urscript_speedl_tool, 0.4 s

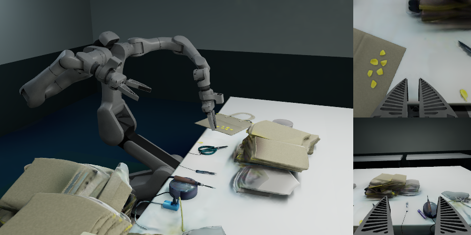R -152 423 1473, 87 38 -31, -35 3 -94, 119. L 227 759 1904, 24 97 -7, -36 2 -93, 27. Camera 808, 0 34 94, 100 0 0

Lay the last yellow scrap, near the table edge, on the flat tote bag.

speedl(in_tool([0.000, 0.000, 0.000, 0.00, 0.00, 0.00]), a=5) # right
rq_move(2) # right
speedl(in_tool([-0.026, 0.112, -0.003, 0.03, 0.05, -0.17]), a=5) # left
rq_move(194) # left
